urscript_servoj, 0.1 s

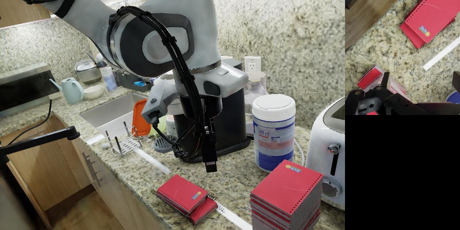R joints 17 18 -20 -122 9 139 31, 571 -21 182, 0 2 -100, 67 75 2, 88. Camera 302 -333 498, 48 76 -43, 77 -60 -20
servoj([0.2961, 0.3129, -0.3430, -2.1357, 0.1652, 2.4289, 0.5491])
rq_move(1)

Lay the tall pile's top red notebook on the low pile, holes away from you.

servoj([0.2109, 0.3883, -0.3302, -2.0403, 0.1619, 2.4050, 0.3025])
rq_move(0)
